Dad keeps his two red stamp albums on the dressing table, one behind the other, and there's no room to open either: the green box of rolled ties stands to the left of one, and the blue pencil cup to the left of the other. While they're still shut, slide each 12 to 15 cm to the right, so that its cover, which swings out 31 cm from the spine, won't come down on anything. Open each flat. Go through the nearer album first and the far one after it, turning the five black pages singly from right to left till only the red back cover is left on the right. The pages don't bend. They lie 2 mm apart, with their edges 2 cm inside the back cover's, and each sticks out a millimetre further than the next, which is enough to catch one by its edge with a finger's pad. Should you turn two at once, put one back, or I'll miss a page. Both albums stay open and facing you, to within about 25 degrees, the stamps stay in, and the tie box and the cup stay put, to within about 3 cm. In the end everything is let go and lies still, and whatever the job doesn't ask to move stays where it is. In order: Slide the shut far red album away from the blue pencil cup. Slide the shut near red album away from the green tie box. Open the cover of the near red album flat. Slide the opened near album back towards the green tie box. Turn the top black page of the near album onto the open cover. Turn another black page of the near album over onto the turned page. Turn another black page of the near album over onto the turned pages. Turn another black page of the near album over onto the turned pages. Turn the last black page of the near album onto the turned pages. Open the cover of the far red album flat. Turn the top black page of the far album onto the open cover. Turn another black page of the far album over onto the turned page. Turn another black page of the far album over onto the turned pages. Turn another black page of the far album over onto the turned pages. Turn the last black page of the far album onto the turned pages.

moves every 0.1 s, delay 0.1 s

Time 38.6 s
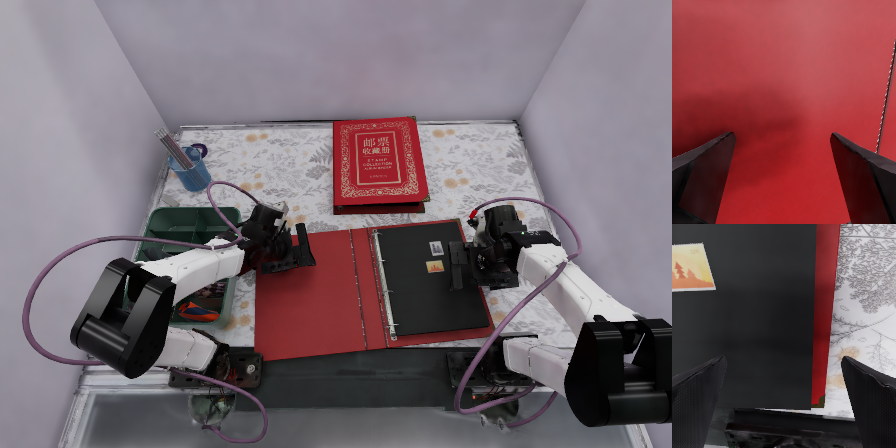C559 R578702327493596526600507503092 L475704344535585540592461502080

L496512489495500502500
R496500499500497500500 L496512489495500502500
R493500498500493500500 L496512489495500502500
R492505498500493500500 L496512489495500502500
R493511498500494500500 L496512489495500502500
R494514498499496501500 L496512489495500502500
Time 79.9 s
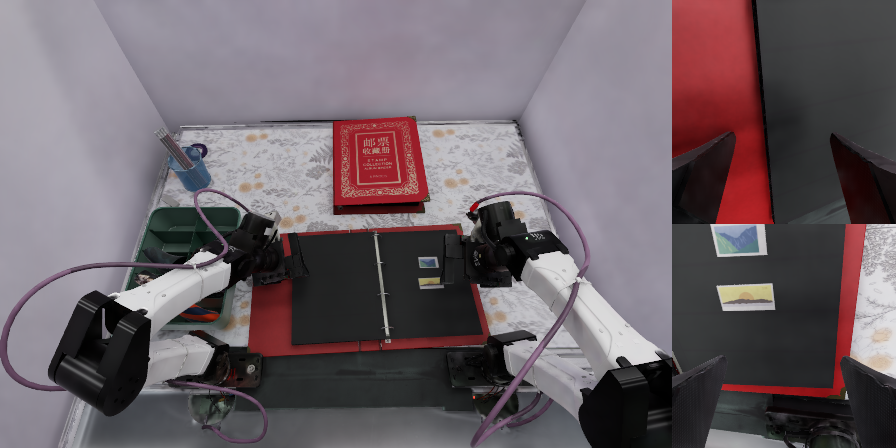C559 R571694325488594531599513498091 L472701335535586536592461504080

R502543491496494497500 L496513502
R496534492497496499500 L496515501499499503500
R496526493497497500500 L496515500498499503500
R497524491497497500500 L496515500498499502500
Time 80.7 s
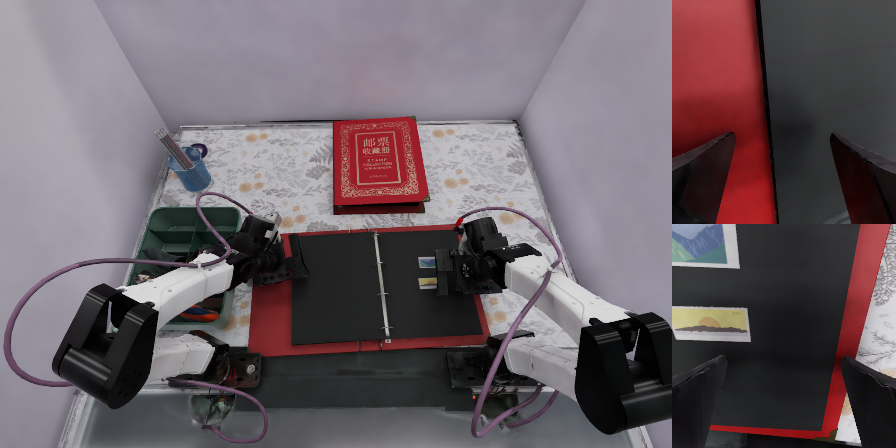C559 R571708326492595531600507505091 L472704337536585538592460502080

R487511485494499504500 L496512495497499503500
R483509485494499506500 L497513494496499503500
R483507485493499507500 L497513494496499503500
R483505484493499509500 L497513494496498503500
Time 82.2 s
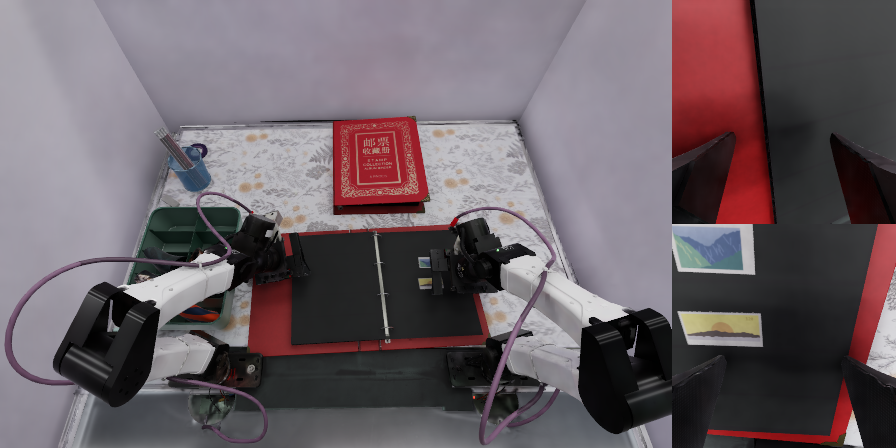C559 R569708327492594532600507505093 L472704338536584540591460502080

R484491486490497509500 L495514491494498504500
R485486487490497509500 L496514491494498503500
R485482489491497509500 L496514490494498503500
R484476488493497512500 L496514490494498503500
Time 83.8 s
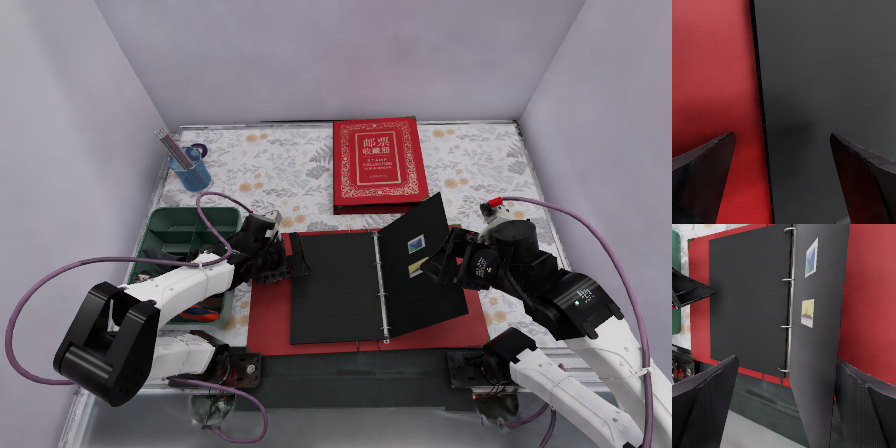C559 R548663322457563565586550508069 L472704338536584540592460502079

R499496513504508497500 L512449496498499488500
R507499514504508497500 L533432509504496482500
R507498513504507498500 L548426516507493479500
R506498511503505498500 L559426519508489477500
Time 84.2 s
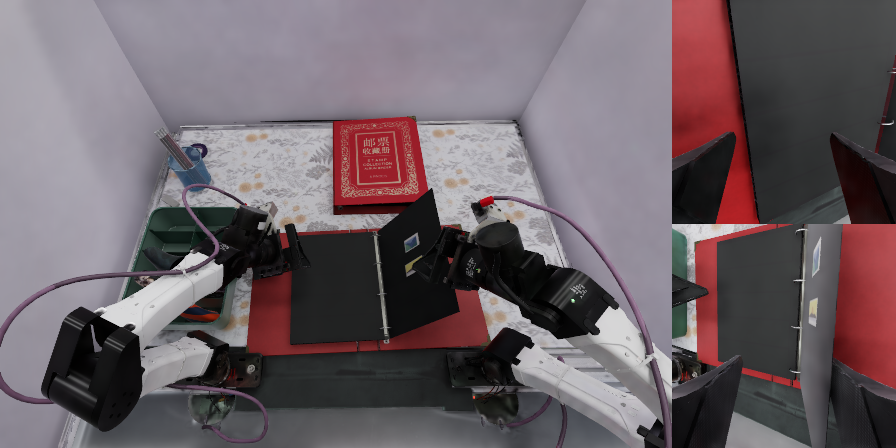C559 R545661322459563566587550506065 L475691339543579543587451502079

R505498510503504498500 L565426521509488476500
R504499509503503498500 L563424528511485476500
R502499506502502498500 L560423534512483476500
R501500504 L548435532510484480500
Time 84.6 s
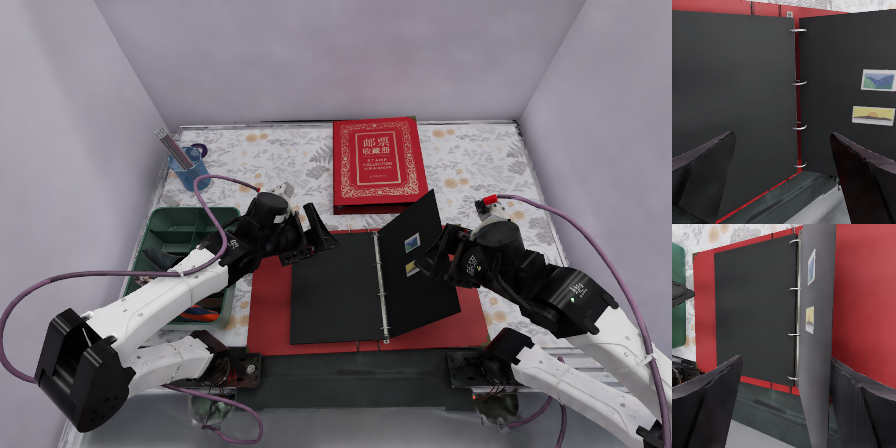C559 R546661324462562569587549504065 L494672342556565551576435501079

L537447527508485483500
L521464520506488488500
L512474515504491491500
L507480511503494494500
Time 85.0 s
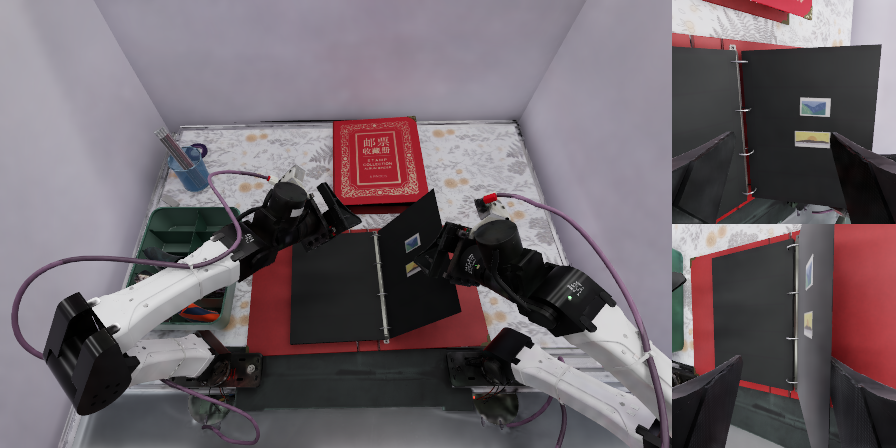C559 R546661325464562570588548503065 L504662347557555561567426503079

L506482509502496495500
L506483508502497495500
L506483507502497495500
L505486506502498496500
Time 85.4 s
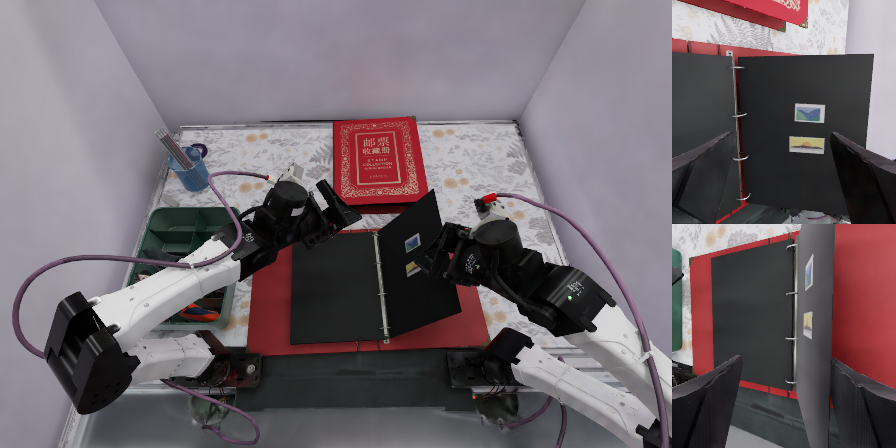C559 R546661325464562570588548503065 L504660348557553563566425505079

L504491503502499498500
L503496501
hold
hold
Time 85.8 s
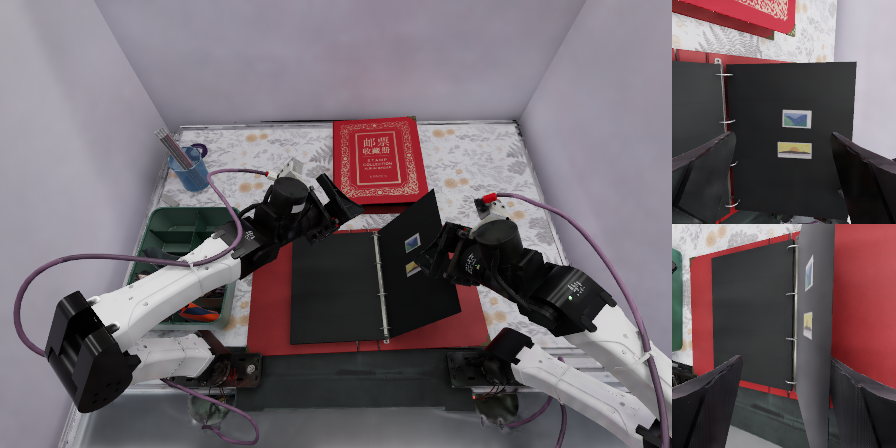C559 R546661325464562570588548504065 L505657350557551565563423504079

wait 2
R493496498500500503500 L499500501
R486492498501501506500 L498500502
R471484498501502512490 L498500502
R459478499502503518490 L498500502
R449477503501505520492
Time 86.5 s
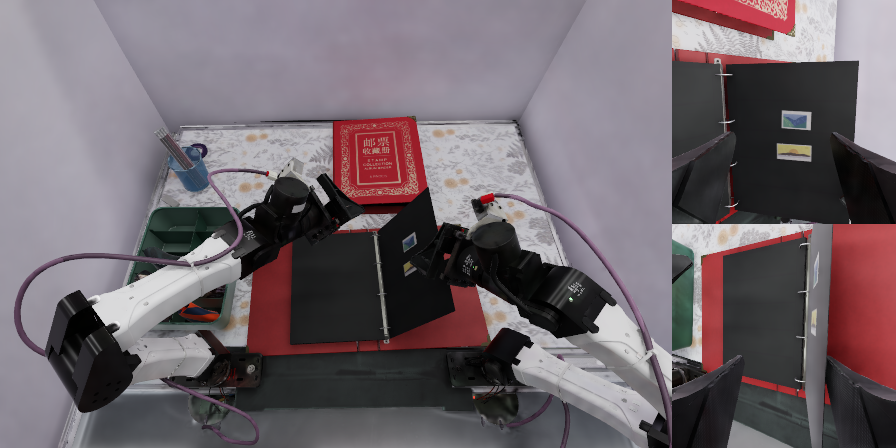C559 R541659324459559570585552506059 L505657350557551565563423504080

R444478507500506521500
R441483509500507518500
R439487509500507517500
R444490507501507514500
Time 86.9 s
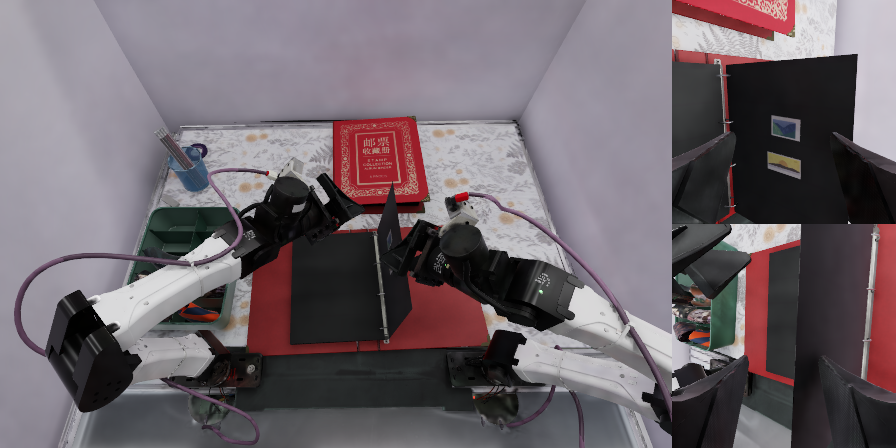C559 R524655324451554568577563506056 L505657350557550565563423504080

R451490506501507513500
R469489506502507511500
R485487505502506509500
R496488505502505507500
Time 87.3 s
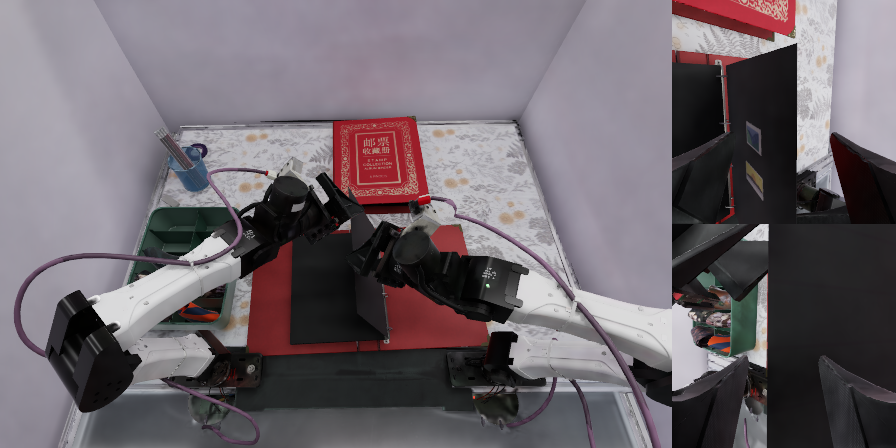C559 R510656325449552569573568504056 L505657350557550565563423504080

R499491503502504505500
R512492502501503503500 L492508498497503503500
R524491502501503503500 L484515496495505505500
R546490508 L471532492491508511500
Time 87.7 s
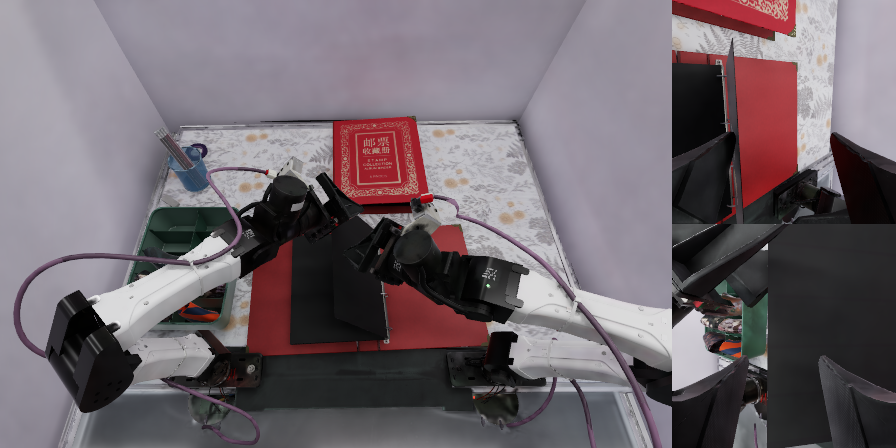C559 R510653326448548571570571503056 L504657351557551564564423504080

R563496513498501499500 L463546485488511515500
R562515532495497494506 L460560478486514519500
R549533543492491489506 L460572472484515522500
R531546553489486488510 L463577467483514522500
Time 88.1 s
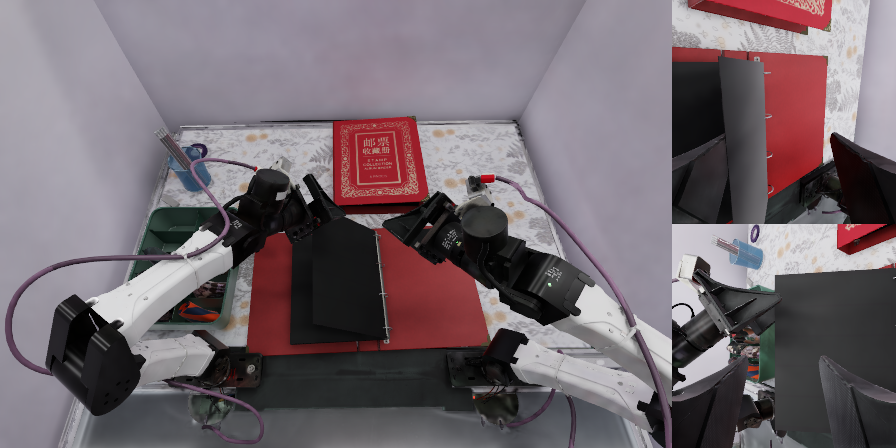C559 R530642336453539579564577500058 L494665352554561557573431505080

R517548555487480490506 L466577467483513520500
R510535556491478495510 L468571468486510517500
R509515559497478500507 L470563471488508514500
R511504563501480502511 L469551472491506512500
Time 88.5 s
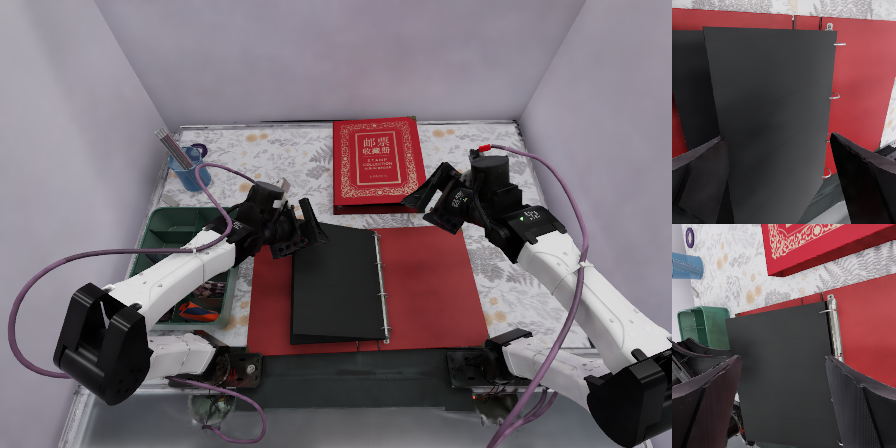C559 R542660358457560568573567487069 L484684347546577544584447505080

R514501567502482502507 L467541474493505512500
R515507568501484501510 L470534475495503512500
R517513566499485500506 L474531476496502513500
R519516562497486500510 L482531478496502513500
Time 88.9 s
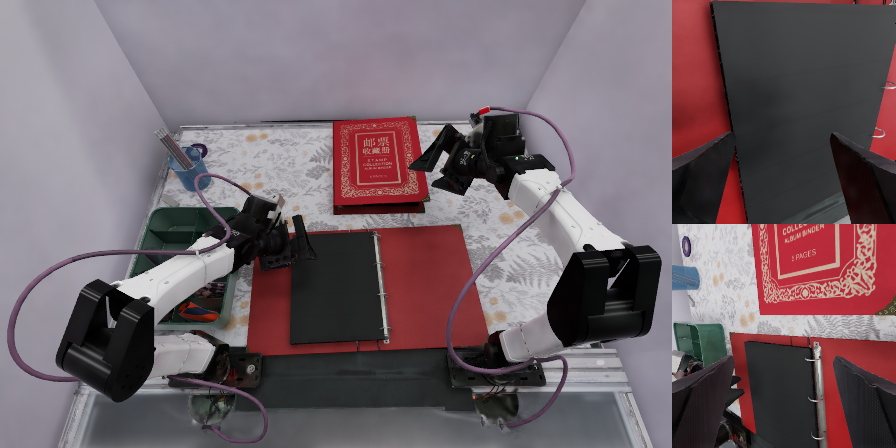C559 R550663384451560563574567494081 L476694342540583539589455504080

R520517560495487500507 L488532481497500512500
R516517546494489500508 L491526484497500510500
R512517533493490500500 L493522485496500507500
R503513509493491501500 L493516489497499505500
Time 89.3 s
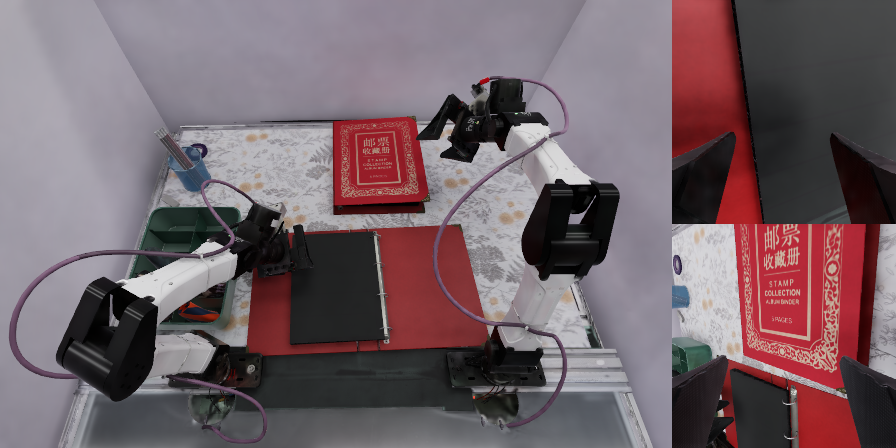C559 R559667408449561560576565498090 L474700340534586538593462502080

R497507495494492502500 L493513490497499504500
R495505486494494503500 L493513489497499504500
R495503486495495503500 L493513488497499504500
R495501489496496503500 L494512489497499503500
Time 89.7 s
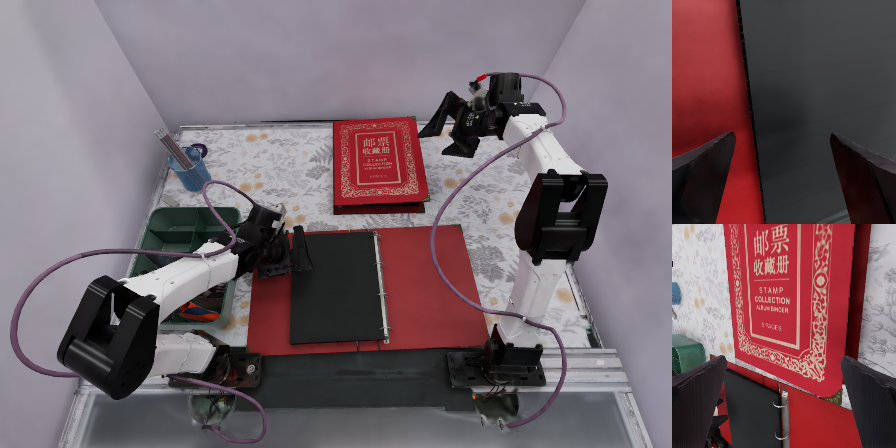C559 R560669411447564556577564499091 L474701339533587538593464503080

R496501492497497503500 L497507493498499502500
R497500495498498502500 L499502497
R499499498
hold
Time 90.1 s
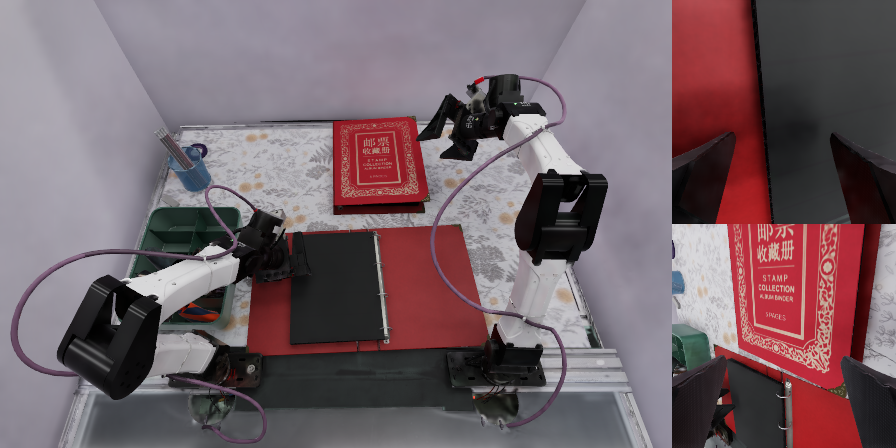C559 R559669408444564552575566499091 L472703337530588536594467503080

hold
hold
hold
hold
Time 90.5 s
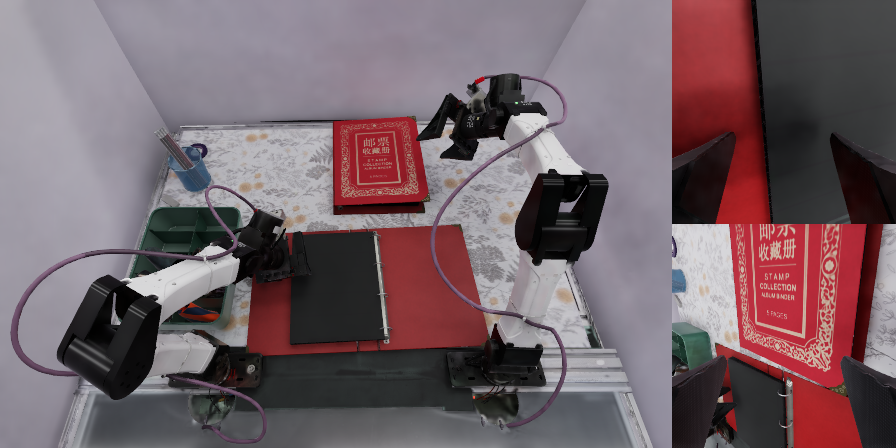C559 R559669408443564552575566500091 L472703337530588536594466504080

hold
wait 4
R500512502 L506499501
R499523503 L513499502
R498535504 L519498503501500501500
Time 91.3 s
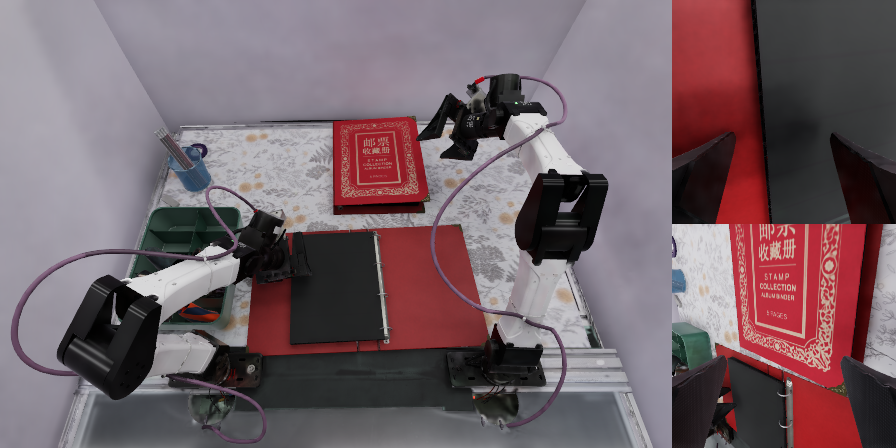C559 R559669409444564553575566500091 L473703337530588536594466504080

R498545503 L522498506
R497549504 L522496514503498501500
R496548505 L522492521504497499500
R496542505 L521490526505497498500
